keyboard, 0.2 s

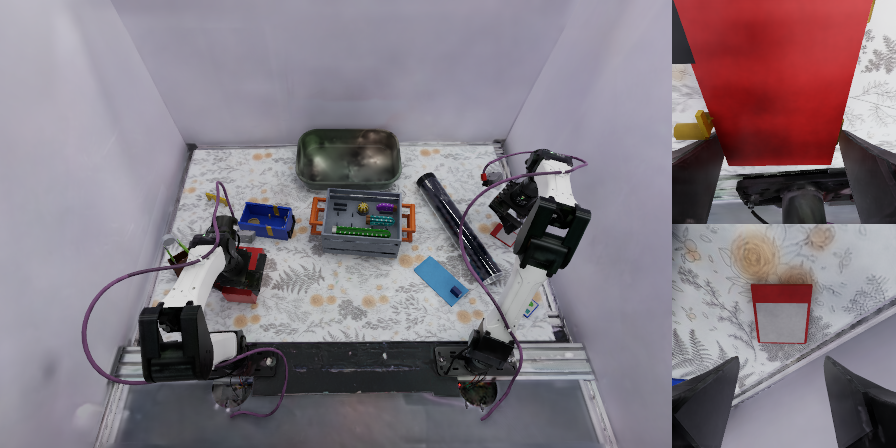R 509 903 576, -12 99 10, 69 1 72, 71. L -275 919 379, 2 99 17, 99 0 -11, 93. Camera 975, -1 84 54, 100 1 0

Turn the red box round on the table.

-
